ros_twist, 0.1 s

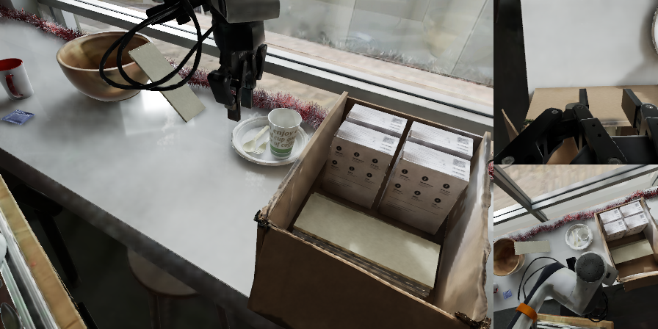R 463 -189 292, 3 -1 -100, 96 29 2, 40. Camera 134 -542 603, 52 53 -68, 73 -69 2

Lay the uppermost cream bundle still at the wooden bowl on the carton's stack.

twist: {linear: {x: -0.012, y: 0.039, z: 0.004}, angular: {x: 0.02, y: 0.02, z: -0.01}}
gripper: {position: 0.040}
